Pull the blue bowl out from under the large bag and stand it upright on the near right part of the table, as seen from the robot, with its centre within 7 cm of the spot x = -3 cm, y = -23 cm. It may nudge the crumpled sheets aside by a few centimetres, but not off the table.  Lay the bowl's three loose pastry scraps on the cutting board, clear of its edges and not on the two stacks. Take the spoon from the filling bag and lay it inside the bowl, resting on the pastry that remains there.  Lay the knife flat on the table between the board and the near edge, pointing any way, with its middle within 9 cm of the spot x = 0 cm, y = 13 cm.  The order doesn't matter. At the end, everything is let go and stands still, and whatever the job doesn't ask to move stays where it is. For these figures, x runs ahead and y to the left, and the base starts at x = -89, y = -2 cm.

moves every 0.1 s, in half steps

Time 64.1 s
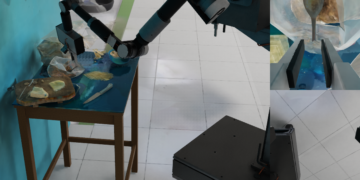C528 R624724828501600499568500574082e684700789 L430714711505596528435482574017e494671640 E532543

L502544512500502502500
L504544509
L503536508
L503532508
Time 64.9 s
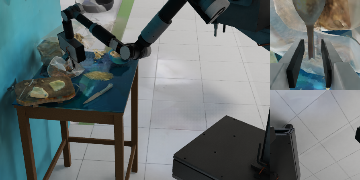C528 R624724828501600499568500574082e684700789 L430725714504596528436481574015e496673640 E532543

L502500500498502500495
L500500500498500500494
L500500500500500500494
L500500500500500500495
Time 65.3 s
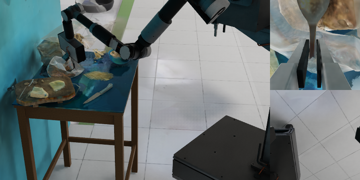C528 R624724828501600499568500574082e684700789 L430725714504596528436481575006e496673640 E532543

L500500500500500500495
L500500500500500500495
L500500500500500500495
L500498500500500500495
L500500500500500500506
hold
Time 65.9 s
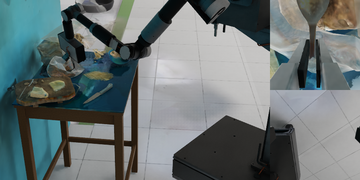C528 R624724828501600499568500574082e684700789 L430725714504596528436481575006e496673640 E532543

hold
hold
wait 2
L506486501
L513470504
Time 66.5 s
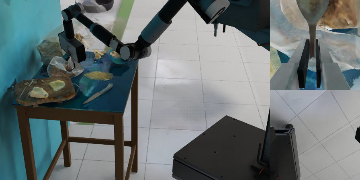C528 R624724828501600499568500574082e684700789 L431724714505596527437482575006e496673641 E532543

L526448508
L536428508
L557440526496498503500
L579460543491494504500
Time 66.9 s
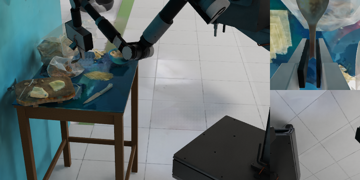C528 R624724828501600499568500574082e684700789 L441711717503597524435483574006e500674644 E532543

L594480559487494506500
L603492569485494509500
L608498571485494509500
L605498569485494507500
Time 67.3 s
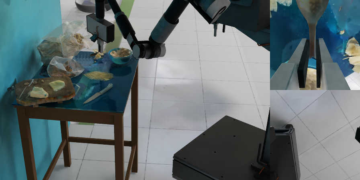C528 R624724828501600499567500574082e684700790 L463710730496599513431488571006e510677656 E532543

L605498569483494507500e557496573
L608494573483494509500e555490574
L596510564487494506500
L583524555489496506500
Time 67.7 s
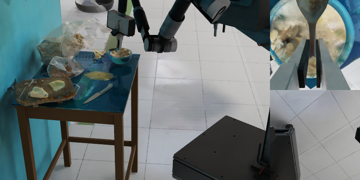C528 R624724828501600499567500574082e684700789 L484711743490599500428492569006e520676668 E532543

L548542530492498503500
L516558511e491508483
L502546500e475506476
L497528494
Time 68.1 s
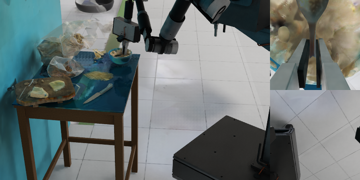C528 R624724828501600499568500574082e684700789 L488721747489599498428493569006e521677669 E532543

L500512498500500500514
L500500500500500500508
hold
hold
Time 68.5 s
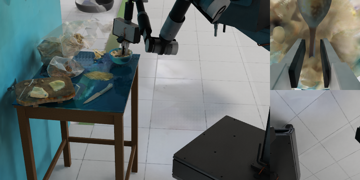C528 R624724828501600499568500574082e684700789 L488722747489599498428493569014e521677668 E532543

hold
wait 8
L500472500
L500444498
L508428490
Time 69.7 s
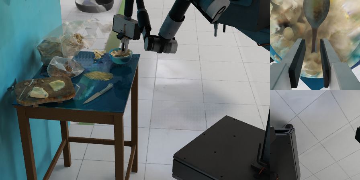C528 R624724828501600499568500574082e684700789 L489715745489599497428494569014e519676669 E532543

L519424480e480488500
L528424473e479492494
L530422462
L517456479
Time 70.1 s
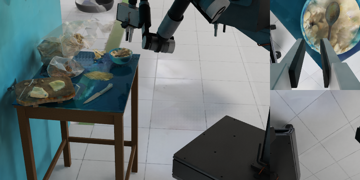C528 R624724828501600499568500574082e684700789 L494699739489599498428493569014e517674669 E532543

L504490499
hold
hold
hold
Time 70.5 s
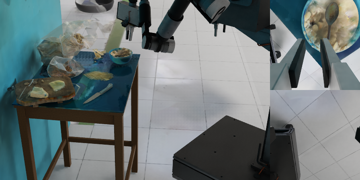C528 R624724828501600499568500574082e684700789 L494698739489599498428493569014e517674669 E532543

hold
hold
hold
hold
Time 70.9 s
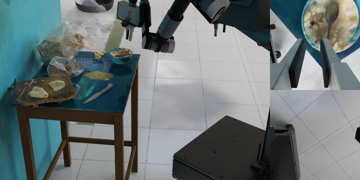C528 R624724828501600499568500574082e684700789 L494698739489599498428493569014e517674669 E532543

hold
hold
hold
hold
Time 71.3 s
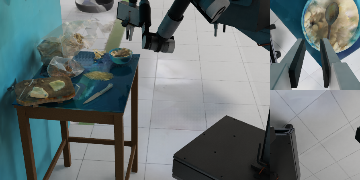C528 R624724828501600499568500574082e684700789 L494698739489599498428493569014e517674669 E532543

done
